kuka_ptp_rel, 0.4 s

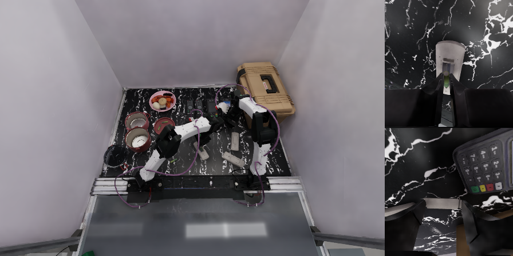R joints 9 118 90 -54 -11 -53, 396 -241 34, 9 18 -98, 89 -46 0, 61. L joints -56 131 113 -83 -16 -85, 227 -16 50, 12 29 -95, 49 -85 -20, 10. Camera -179 32 952, 50 0 -86, -1 -100 0

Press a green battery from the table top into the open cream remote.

R: GRIP(55.5)
L: PTP_REL {A1 -0.03, A2 -0.22, A3 -0.41, A4 0.31, A5 -0.24, A6 0.02}
L: GRIP(0.0)
